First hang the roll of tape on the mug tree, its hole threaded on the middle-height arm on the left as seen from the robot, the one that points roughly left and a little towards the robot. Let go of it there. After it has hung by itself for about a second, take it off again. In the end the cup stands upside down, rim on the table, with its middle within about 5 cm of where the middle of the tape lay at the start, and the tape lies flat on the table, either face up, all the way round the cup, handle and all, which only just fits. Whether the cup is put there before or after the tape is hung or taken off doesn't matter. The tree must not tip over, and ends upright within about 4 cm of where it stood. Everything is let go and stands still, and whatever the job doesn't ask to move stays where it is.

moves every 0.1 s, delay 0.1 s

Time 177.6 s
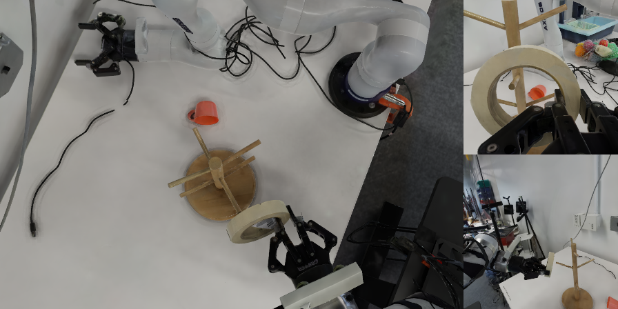C580 R521746271461529587591499541020e614630210

R480496500508495505490
R481495500507495505490
R483494500506495505490
R486492500505496506490
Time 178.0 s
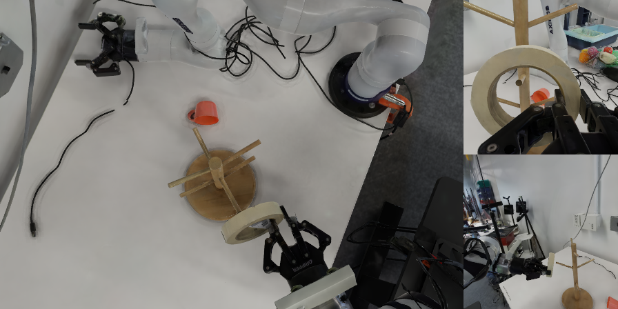C580 R519748271459525588590496543020e609631205

R488491500504497506490
R489490500503497506490
R489489499502497506490
R489489499502497506490
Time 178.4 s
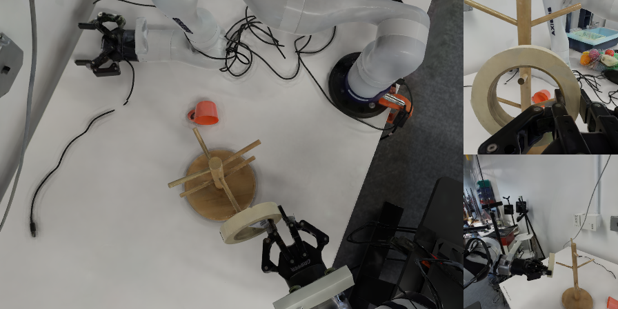C580 R518748271458523588590496544020e606632204

R492491500502498505490
R495494501501499503490
R499497502
hold
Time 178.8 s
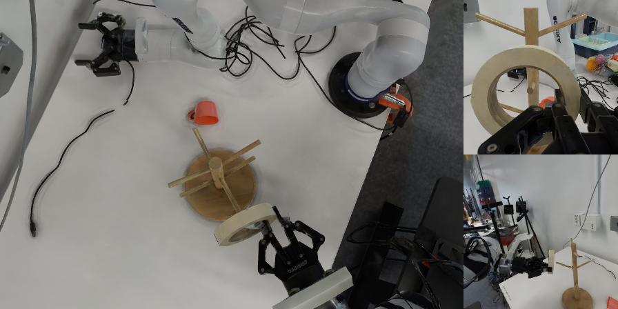C580 R515746271455520587589499546020e606632203

hold
hold
hold
hold
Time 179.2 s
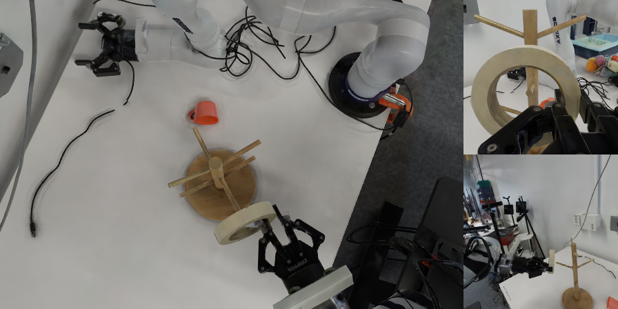C580 R515746271455520587589500546020e606632203

hold
R494509511
R488516522500499498490
R483524532
R480528536501499497490
R483526531
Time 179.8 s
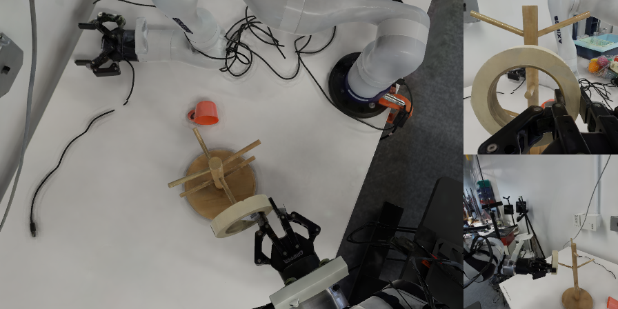C580 R513748276454519587588499547020e601634201

R484526526
R486525521
R488524518
R490522516498500498490
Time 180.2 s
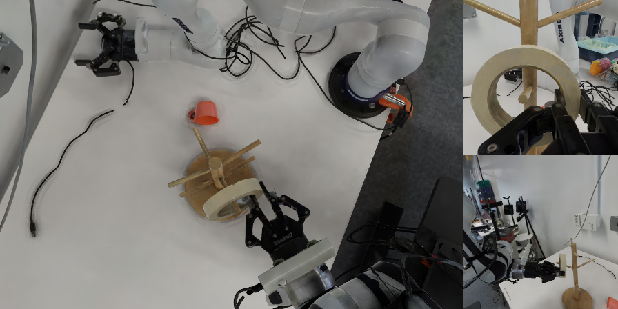C580 R509753283454517587588497547020e591639196

R492519512498500498490
R494518509497500498490
R496518506497500498490
R497518505497500499490
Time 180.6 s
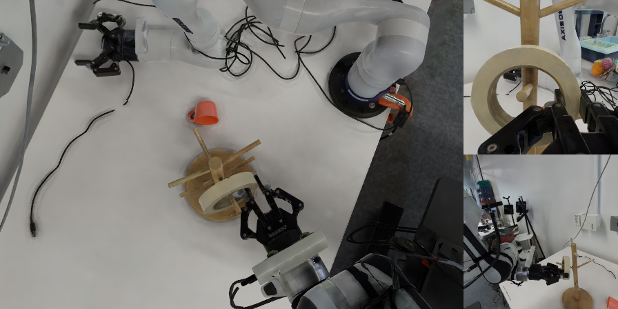C580 R507756286454517587588495548020e585644194

R497518505497500499490
R498519505497500499490
R498517504497501499490
R499514504497501499490
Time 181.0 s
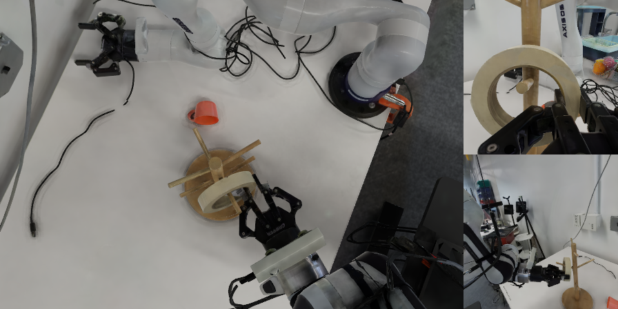C580 R507758287453517587587495548020e583645193

R499512503497501499490
R500510503496501499490
R500510503496501499490
R501509503496501499490
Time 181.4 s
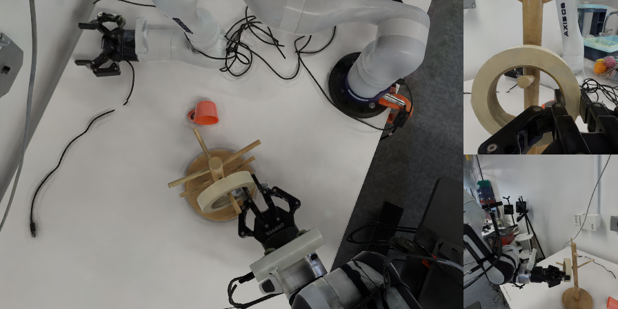C580 R506760287453518586587495548020e582646193

R500507503497501499490
R500504502
R500502500
hold
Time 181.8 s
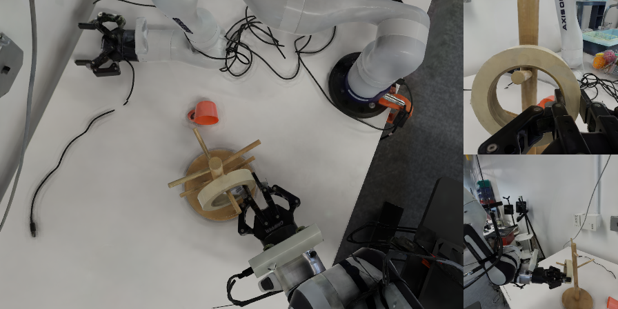C580 R507761288454520587588496547020e581647194

hold
hold
hold
hold
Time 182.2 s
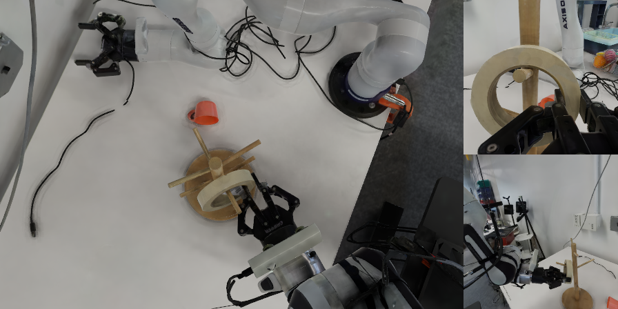C580 R506762288454520586588496548020e581647194

R500499499500500500530
R501499499500500500530
R500499499500500500530
R501499499500500500520
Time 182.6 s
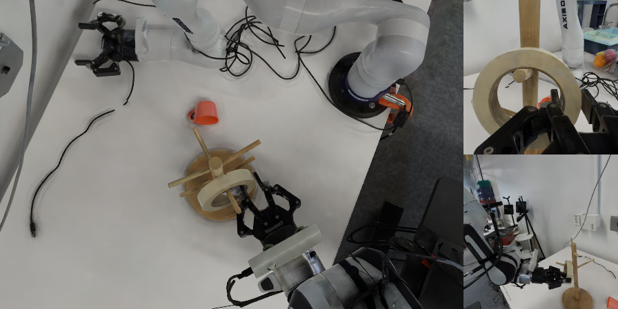C580 R506762288454520586588496548039e581647194

R501499499500500500511
hold
hold
hold
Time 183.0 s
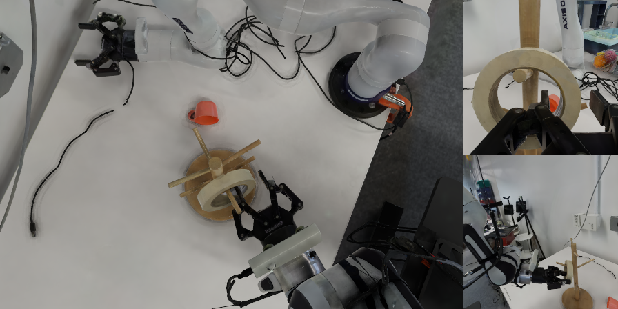C580 R506762288454521586588496548050e581647194

hold
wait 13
R499500501501500500460
R499500501501500500460
R499500501501500500460
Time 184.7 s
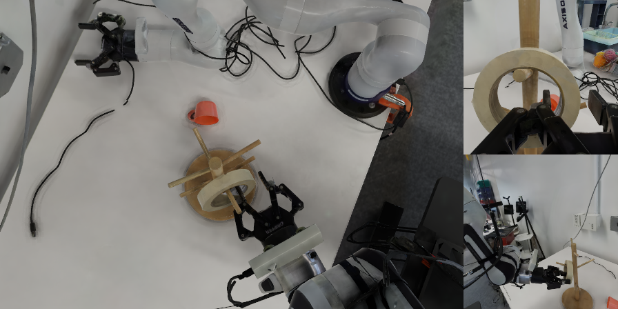C580 R507762288454521586588496548042e581646194

R499500501501500500463
R499500501501500500474
R499500501501500500480
R499500501501500500480
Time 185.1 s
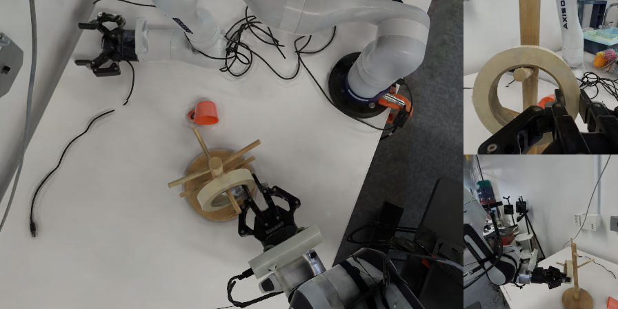C580 R507762288454521586588496548020e582646194

R499500501500500500480
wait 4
R503488494
R506476488
R513470476
R520468466
R525473464
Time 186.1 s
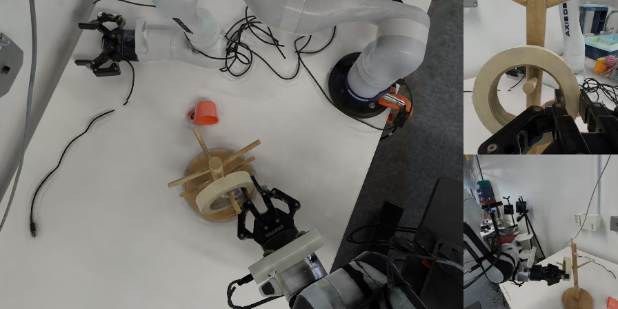C580 R506757285453518586587494549020e585643194

R528477460496503500490
R529479458494503500490
R526482460494503500490
R520493458488505498490
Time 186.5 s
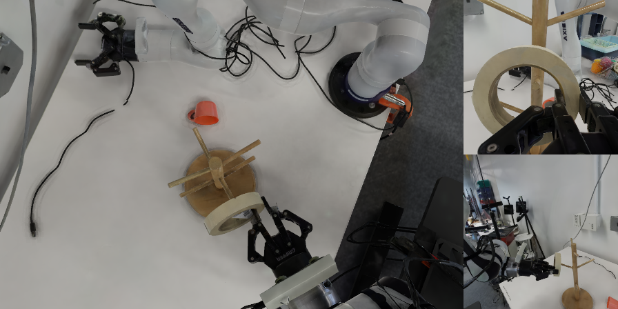C580 R511751274453519586587495548020e597636197

R515503456482508497490
R510505465483507497490
R507514471480507497490
R508522478478507496490
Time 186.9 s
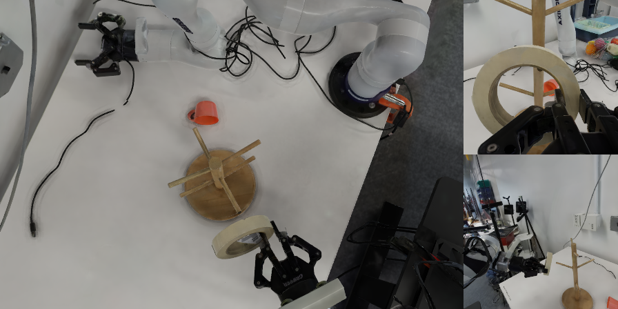C580 R515751263459531586590499543020e606632202

R511529488475509495490
R512532497473509495490
R514534509472510495490
R516535517472510496490
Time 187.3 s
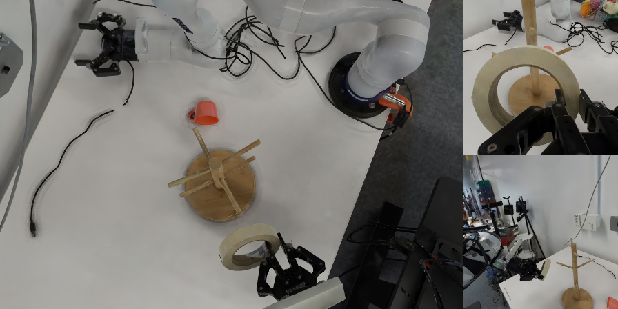C580 R519760259468552579593503536020e608631204

R517534523473511496490
R517535526474510496490
R515534529474510496490
R514534531475510495490
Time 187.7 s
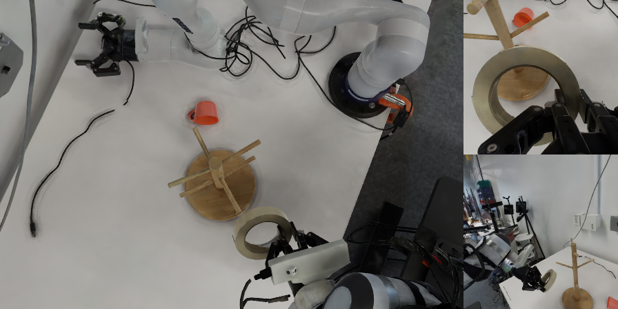C580 R526770265479573565597507525020e606632208

R513532533475510495490
R512531535476509496490e468515519
R509529533478507497490
R504522525483505499490
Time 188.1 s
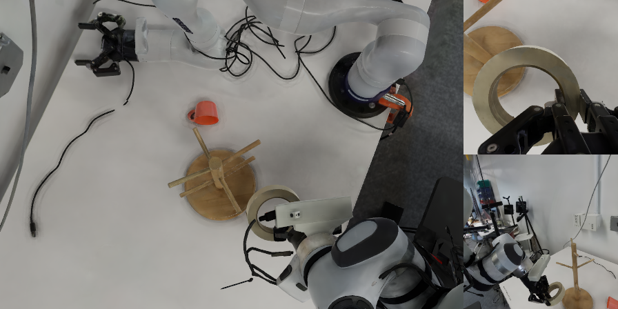C580 R534779274491589545599504511020e599635211

R504520524483505500490
R500514516488503501490
R503517521485505500490
R507521527482506499490
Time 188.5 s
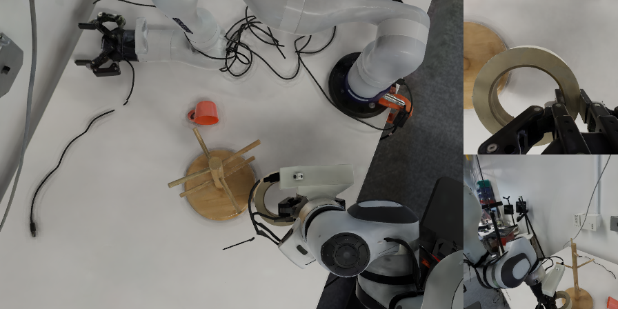C580 R537785281496595530600503505020e597637220

R509529531480507498490
R509534533480507498490
R506536529483506498490
R499537518488504499490
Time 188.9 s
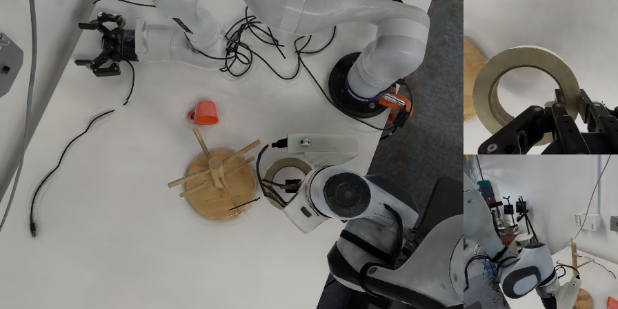C580 R543792289500599512600500498020e597640231

R493536509493503500490
R490532502496502501490
R489527499497501501490
R489522501
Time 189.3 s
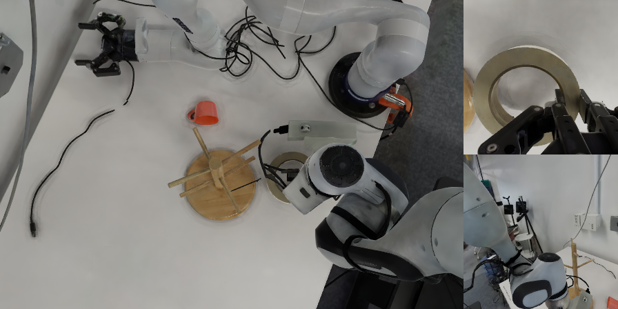C580 R545801291502600505600498496020e594645239

R490518504499502502490
R491512505500502503490
R492512505500502503490
R492512504500502503490
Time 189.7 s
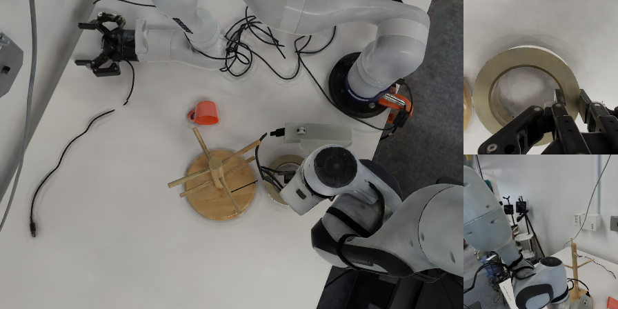C580 R544805291503600504600497497020e591648241

R493513504500502503490
R493514504500502503490
R493511504500502503490
R493509504500502502490
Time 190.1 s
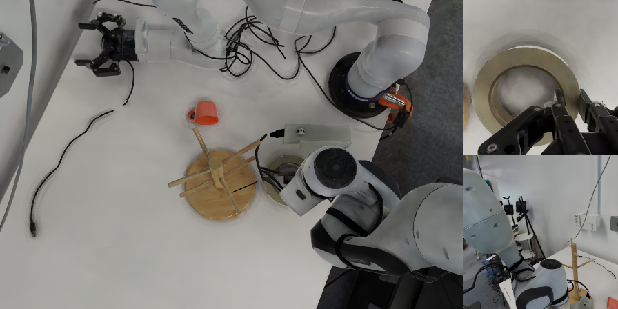C580 R544807291503600504600498497020e590650242

R493506504500502502490
R493505504500502503490
R493504504500502503490
R493504504500502502490
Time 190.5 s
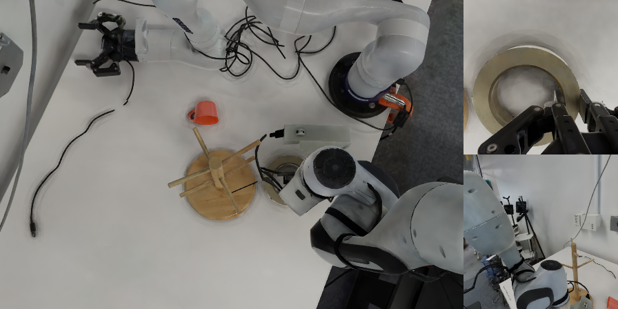C580 R544808291502600504600498497020e590650242

R494504503
R496504502
R497503501
R499502500
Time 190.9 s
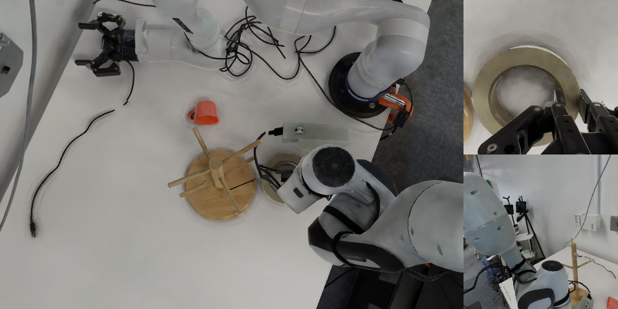C580 R542808292501600504600499495020e589651243

hold
hold
hold
R500501500500500500540
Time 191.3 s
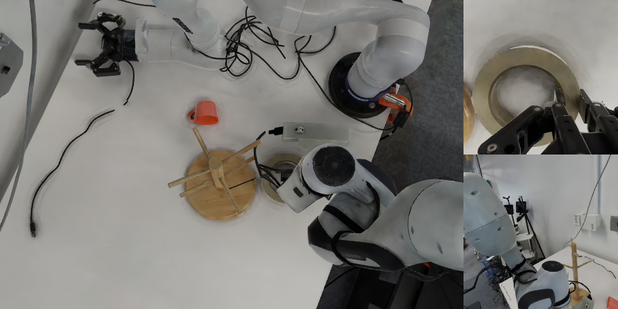C580 R542809292501600504600499495020e589651243

R500501499500500500540
R500501499500500500540
R501499499500500500540
R501477505502500502530
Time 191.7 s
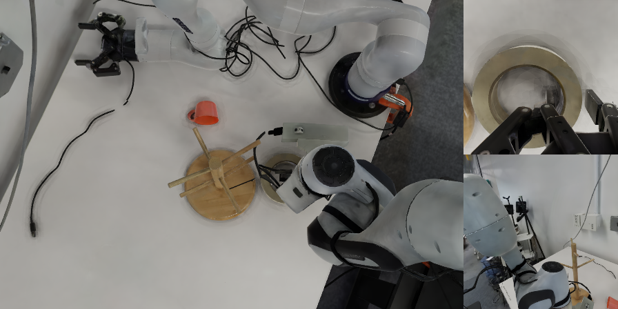C580 R542809292501600504600500495045e589651243

R501455510504500503520
R503455524510501507511
R507461534516501511500
R510475540519501513500
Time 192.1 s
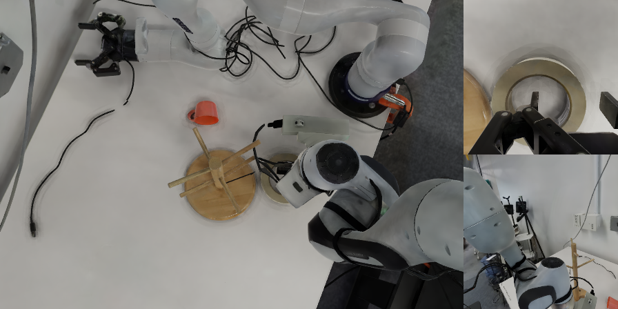C580 R539803298495599510600506494070e591650242

R510488539520501514500
R507495524514501510500
R492500520510500509500
R477501520506500508500
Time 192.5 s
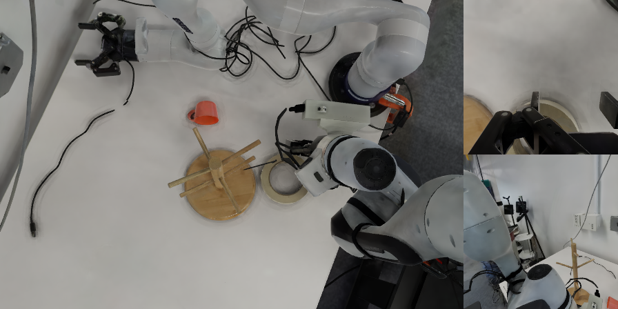C580 R541798311482594528598520495070e591650243

R466500525505500510500
R471500522503500508500
R467501522501499508500
R464502520499499507500
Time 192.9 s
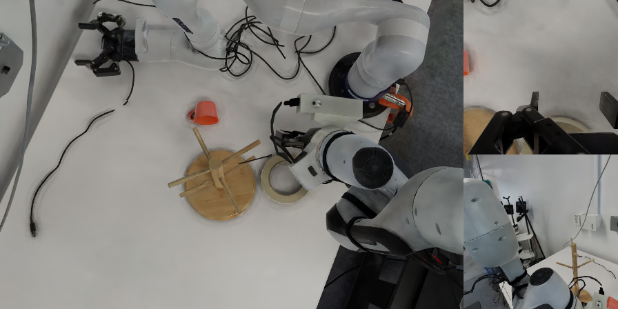C580 R534798317474591533596528497070e589654247

R457501521498498508500
R464501517498499506500
R463502516496499505500
R461503514494498504500
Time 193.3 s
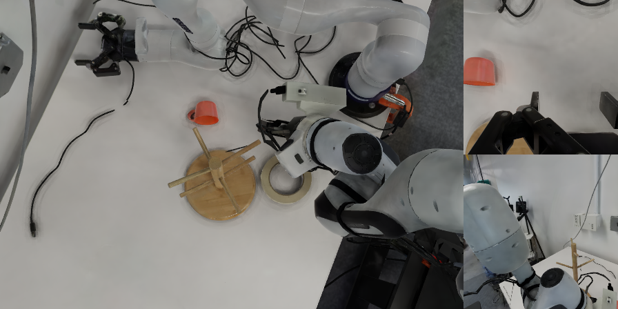C580 R523798323467589532593536499070e591659254

R457503514493498504500
R464502513495498503500
R468503512495498503500
R472505509496498502500
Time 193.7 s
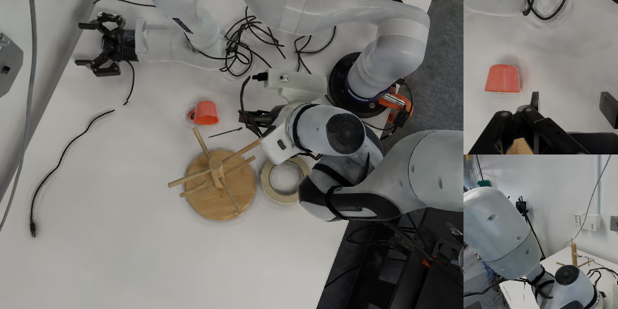C580 R512798327461588527591540499070e593664260

R474505506496498501500
R478504505496498500500
R481504504497497500500
R485503503497497499500
